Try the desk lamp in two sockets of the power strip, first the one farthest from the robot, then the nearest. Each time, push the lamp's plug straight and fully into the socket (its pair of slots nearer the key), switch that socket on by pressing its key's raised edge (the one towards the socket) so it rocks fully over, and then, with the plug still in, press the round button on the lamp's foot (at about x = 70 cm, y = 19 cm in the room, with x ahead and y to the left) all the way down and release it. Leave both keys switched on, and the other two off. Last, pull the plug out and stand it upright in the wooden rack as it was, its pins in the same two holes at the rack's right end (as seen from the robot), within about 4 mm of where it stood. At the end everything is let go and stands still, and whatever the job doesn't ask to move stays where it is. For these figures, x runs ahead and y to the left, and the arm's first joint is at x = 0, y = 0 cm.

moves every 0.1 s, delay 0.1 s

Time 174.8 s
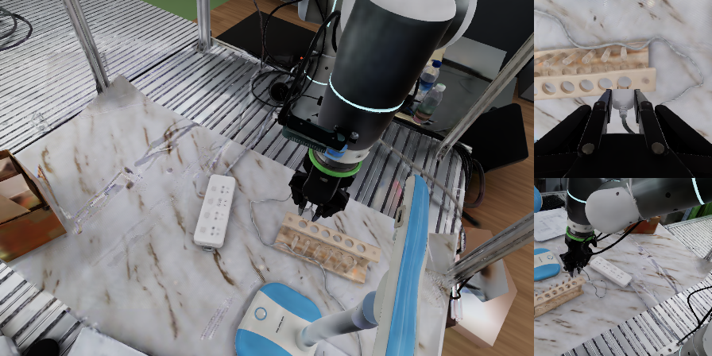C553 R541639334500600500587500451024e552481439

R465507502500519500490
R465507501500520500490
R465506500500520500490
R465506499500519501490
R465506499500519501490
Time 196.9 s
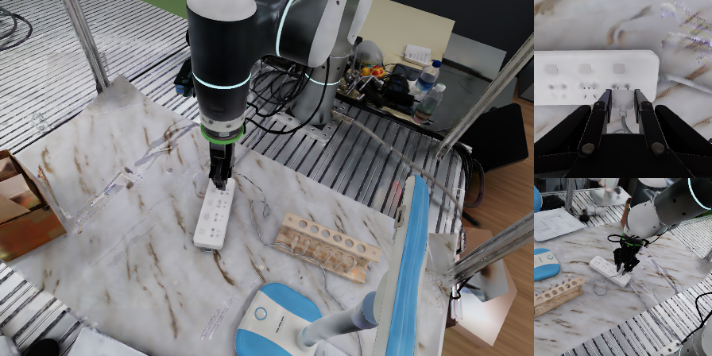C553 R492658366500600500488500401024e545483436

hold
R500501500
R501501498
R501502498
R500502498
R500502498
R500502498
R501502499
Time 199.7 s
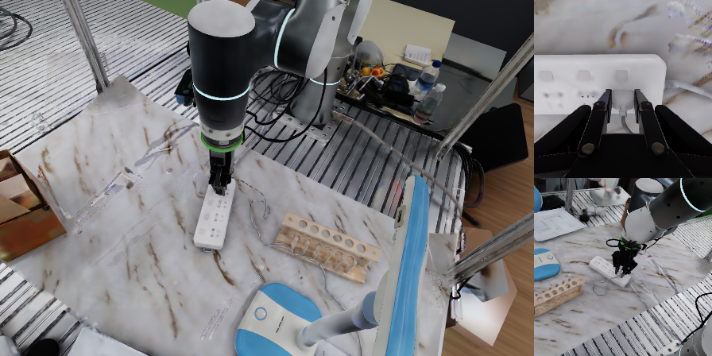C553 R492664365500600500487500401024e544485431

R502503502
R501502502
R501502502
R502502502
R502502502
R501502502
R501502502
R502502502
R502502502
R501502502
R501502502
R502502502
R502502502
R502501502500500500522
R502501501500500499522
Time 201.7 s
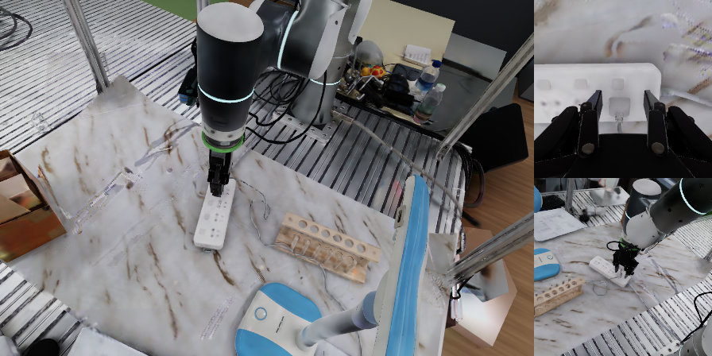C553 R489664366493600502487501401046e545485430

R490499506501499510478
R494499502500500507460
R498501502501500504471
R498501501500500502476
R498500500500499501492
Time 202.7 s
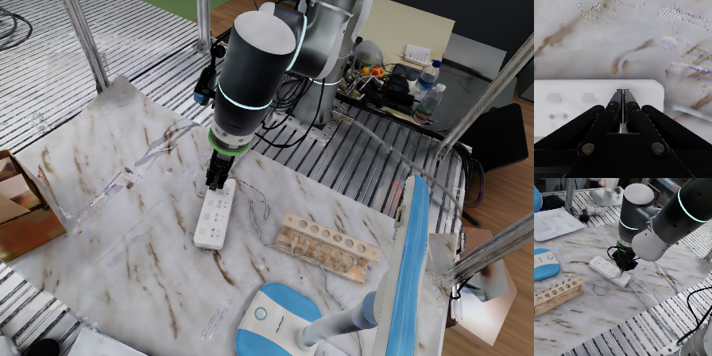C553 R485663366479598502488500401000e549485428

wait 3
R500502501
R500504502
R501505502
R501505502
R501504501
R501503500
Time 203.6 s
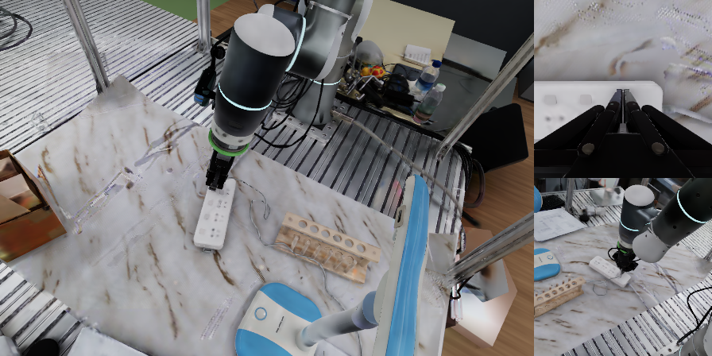C553 R485664366479598502488500401000e549485427

R502504501
R503504501
R502504502
R502503502
R502503502
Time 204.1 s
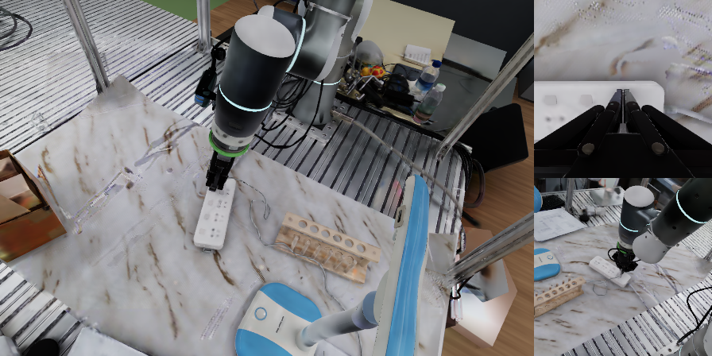C553 R485665366479598502488499401000e549485427

R502503502
R502503502
R502503502
R502503502
R502503502
R502503502
R502503502
R502503502
R502503502
R502503502
R501496496499500499500
R500488490498500500500
R495473484
R491461480497500501500
R500466462496495498500
R510478451497490495500
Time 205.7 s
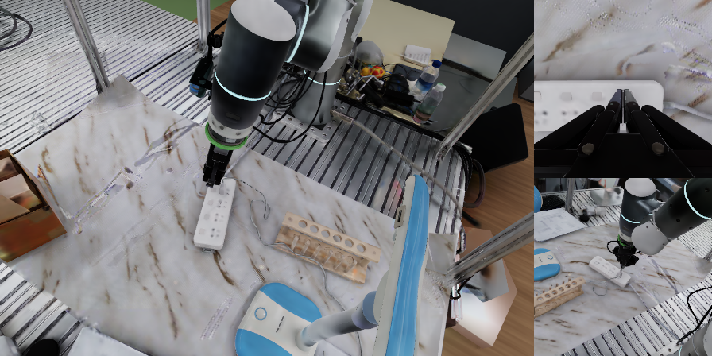C553 R484656363480598501489499401000e550483432

R518489444498489493500
R521493441498489492500
R522495440498490492500
R523495438498490492500
R523496438497489492500
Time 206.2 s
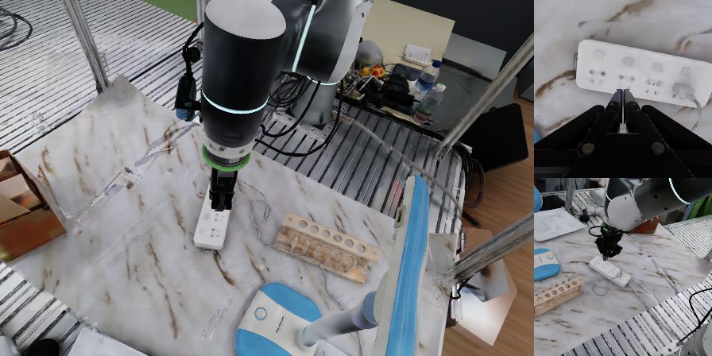C553 R493652341493600498509499400000e547486426

R523496438497489492500
R523497440498489492500
R523497439498489492500
R523496438497490492500
R523496438497490492500
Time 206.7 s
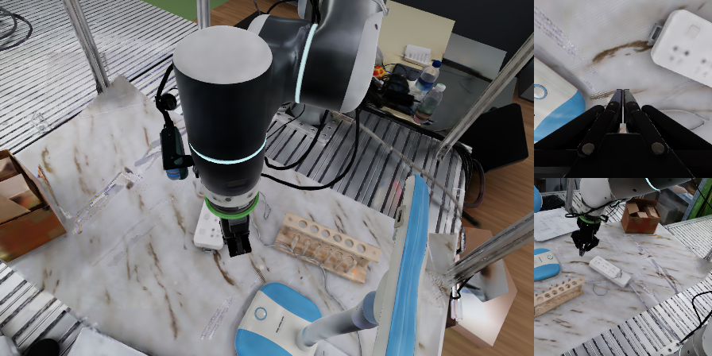C553 R505652316508600497529495404000e542494413

R524497440498489492500
R525497441498489491500
R524504450498490491500
R521510459499490492500
R515520477500494495500
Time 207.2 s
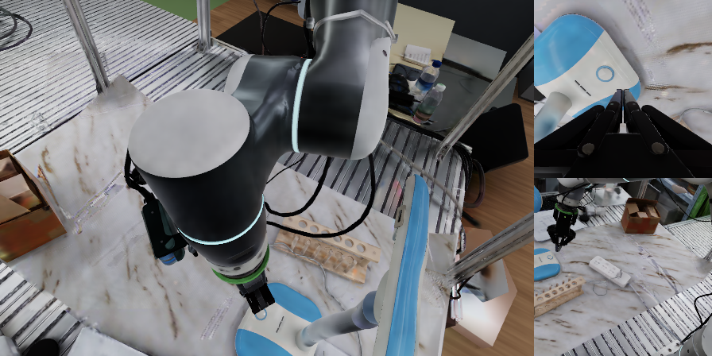C553 R516652294522597499547489412000e536506400

R510527486500498497500
R506523495
R504518497
R502509496
R502506496
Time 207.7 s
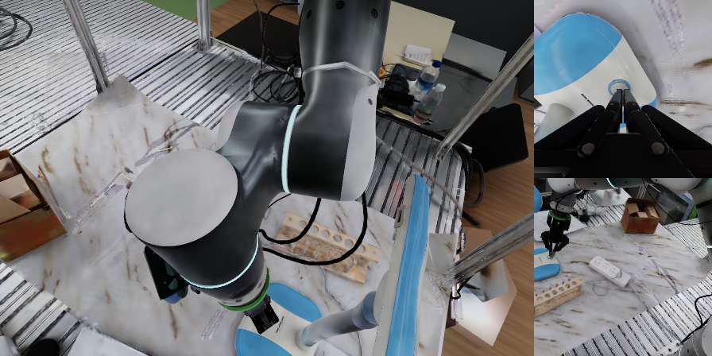C553 R519662289526597501550488414000e533514393

R502504497
R503504498
R503504499
R504505501
R504504501
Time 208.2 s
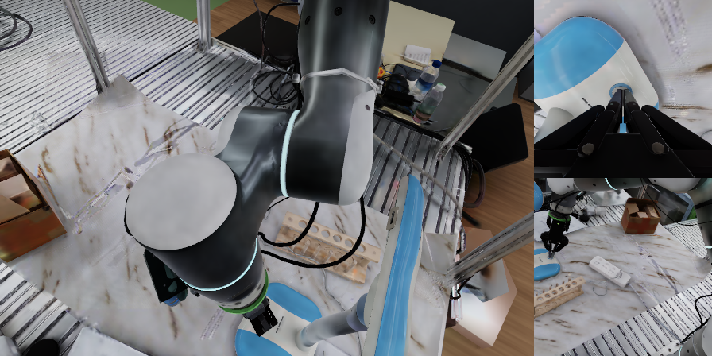C553 R518663289526597500549487414000e533514392

R504504502
R504503501
R504503501
R504503501
R504503501
R503503501
R503502501
R503502501
R503502501
R503502501
R503502501
R503502501
R503502501
R501496498499500500500
R499490496
R498475504
R496461510500498500500
R487464529501504502514
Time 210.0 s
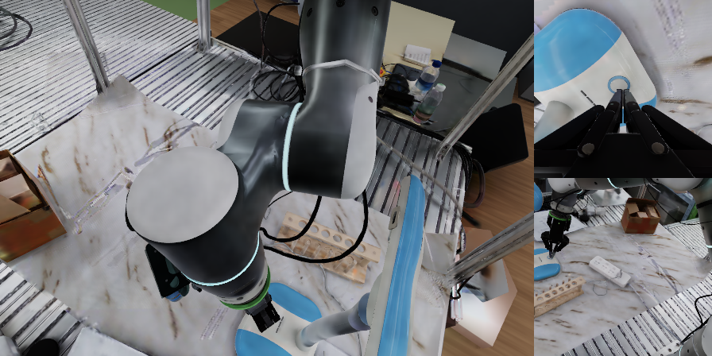C553 R519659291526596501550487414000e533512395

R479473544502510505509
R475488559503513505516
R473495561503513505500
R472498562503513505515
R473498560502513506509
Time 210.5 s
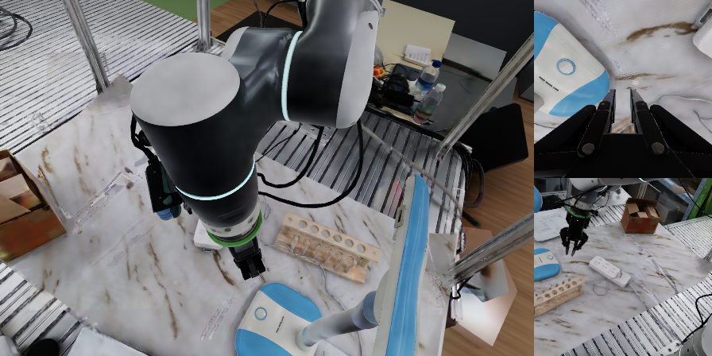C553 R511651311520598500535493407016e537498410

R473497559502513506516
R474497560502513505508
R472497559502513505515
R472497559502513505509
R473498559502512505516
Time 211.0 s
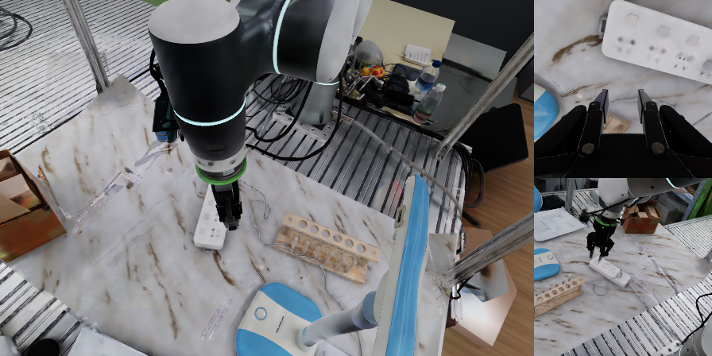C553 R499650337511599499513498401036e541488426

R474498559502512505509
R475500559502514505516
R477501559503514506509
R490512544503509504509
R504523527502504502500
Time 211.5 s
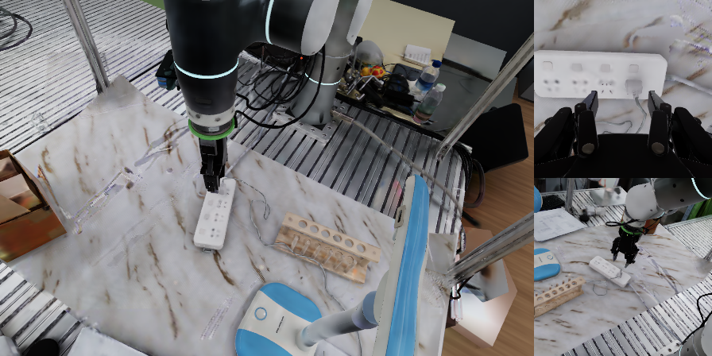C553 R489651363502600501491501400056e545483437

R513529511
R517531503500500500500
R509523497
R503516497499500500500
R498507495
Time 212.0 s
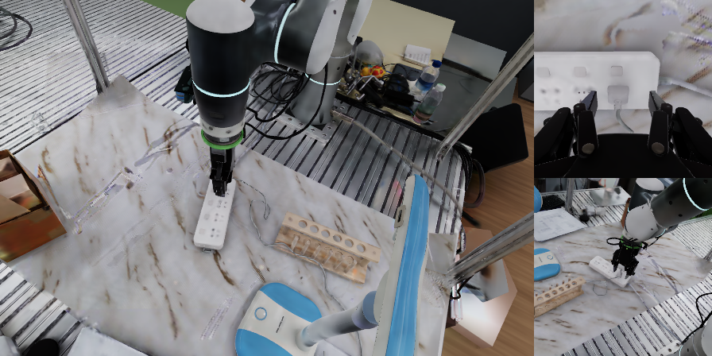C553 R493662366501600501488501401057e544484433

R499502498
hold
R499498498
R499498498
R499499498
R499499498
R499499498
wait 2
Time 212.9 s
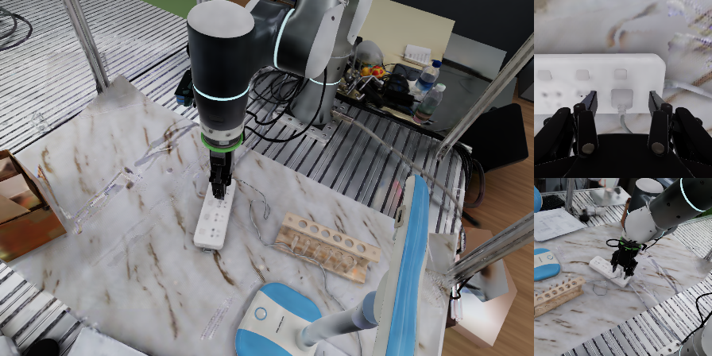C553 R492664365501600500488500401057e543485431

hold
hold
R500500500500500500460
R500500501500500500460
R500500501500500500460
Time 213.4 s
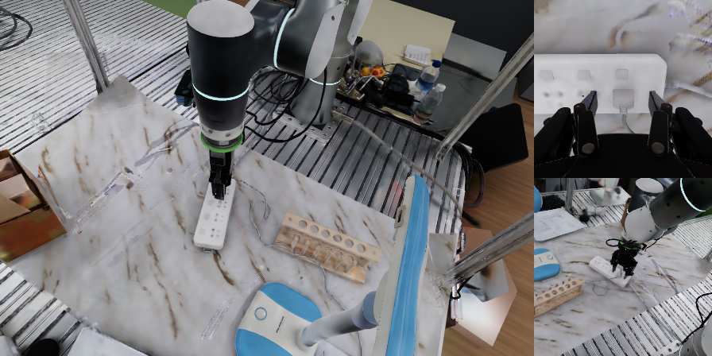C553 R492664365500600500488500401048e543485431

R500500501500501500460
R500500501500501500476
R500500501500500500476
R500500501500500500476
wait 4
R499499498
R498497497
R498495497
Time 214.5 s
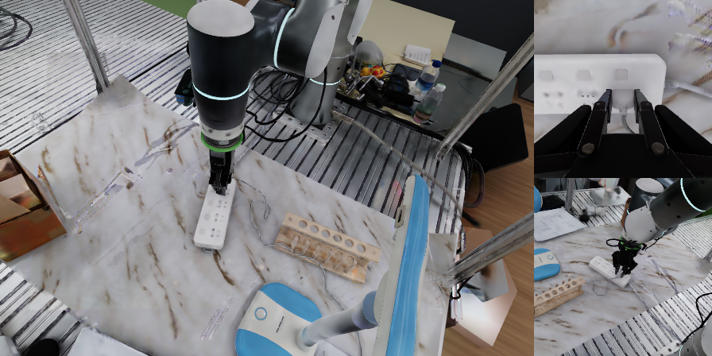C553 R492663365501600500487500401024e543485431

R498493496
R498492496
R497490496
R497489496499500501490
R497487495
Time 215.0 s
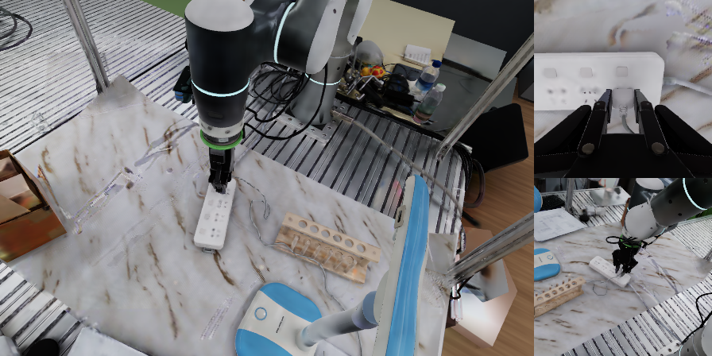C553 R492661365501600500487500401024e544484434

R497484495498499501490
R497481493
R502469492
R506459492499501501490
R513461486498495501490
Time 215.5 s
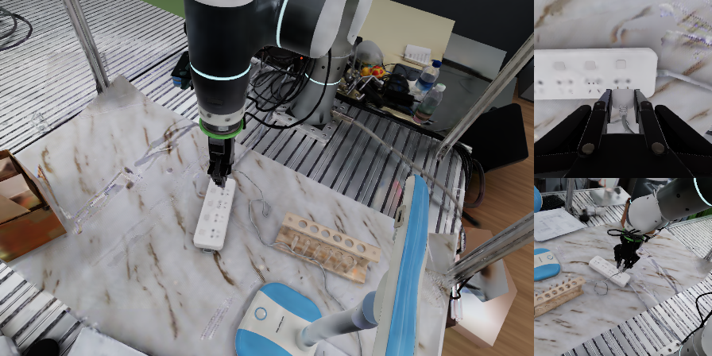C553 R493652365500600500486500401024e547482440

R521470485499488500490
R526483487500483500490
R526488485500480501490
R529493484501480501490
R532495482500479500490
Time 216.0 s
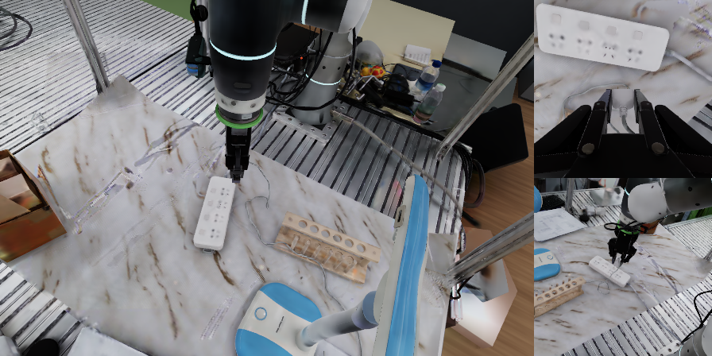C553 R502641360500600500510500400024e551479449

R533496480500479500490
R533497481500480500490
R533497480500479500490
R533498481500479500490
R533498480500479500490
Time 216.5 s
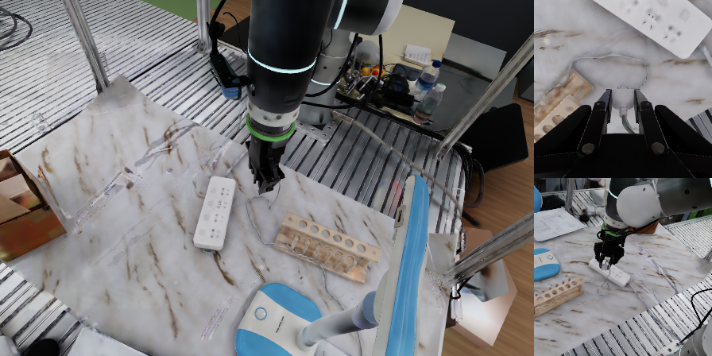C553 R517640352500600500544500410024e553479448

R533498480500479500490
R533498480500480500490
R534498481500480500490
R534498481500479500490
R534498481500479500490
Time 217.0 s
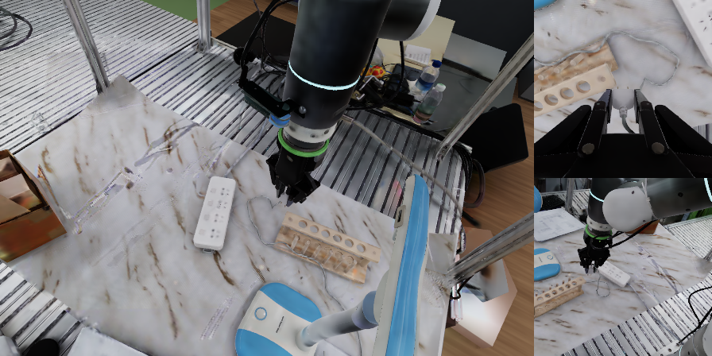C553 R532639344501600500573499432024e553480445

R532500483500479500490
R531502486501479501490
R524511490501484501490
R519519492501489500490
R510518496501494500490
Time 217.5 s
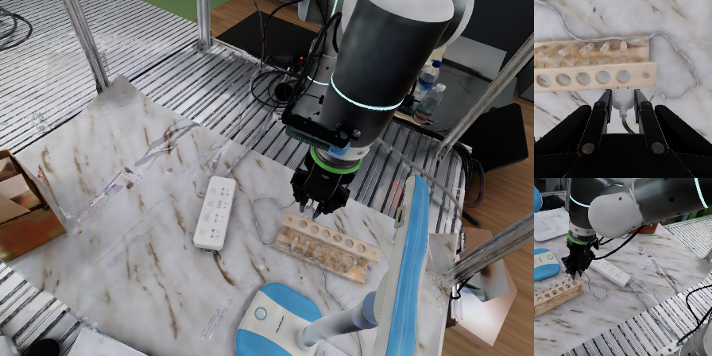C553 R544641337500600500591500458024e553481440

R504512497500498500490
R502505497
R501502499
hold
hold
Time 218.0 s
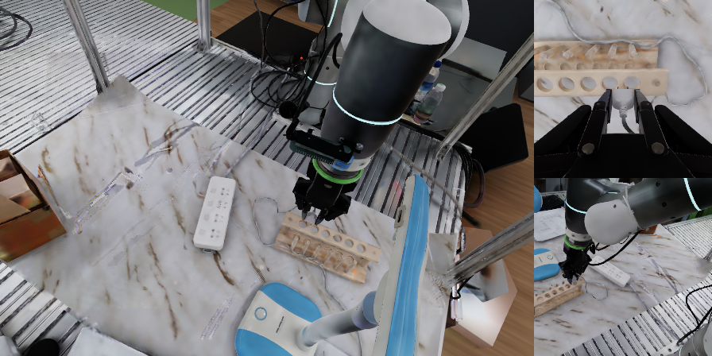C553 R546645335500600500592500461024e553482436

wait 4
R500501500
R501503500
R501504501
R501504502
R500504502
R500504502
R500505501
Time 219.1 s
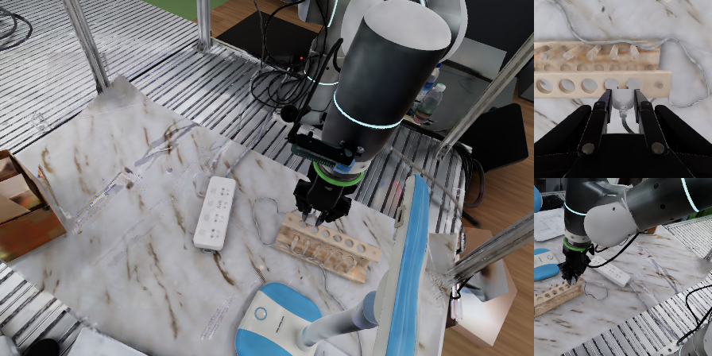C553 R546646335500600500592500461024e553482435

R499506501
R499505501
R499503502
hold
hold
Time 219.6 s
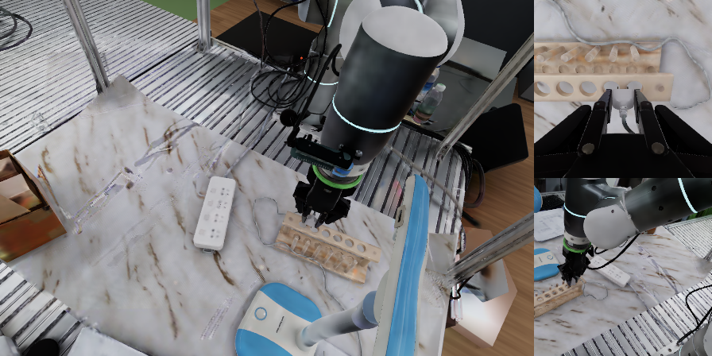C553 R546648335500600500592500461024e553483434

hold
R498503500
R498505499
R498506500
R499506501
R499504501
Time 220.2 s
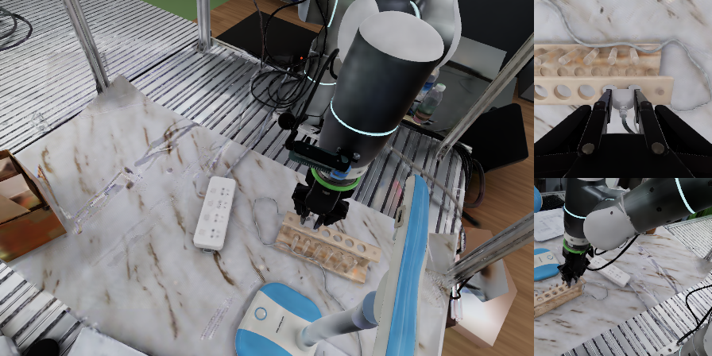C553 R546649335500600500592500461024e553483433

R500504501
R500502500
hold
hold
hold
R500501501500500500522
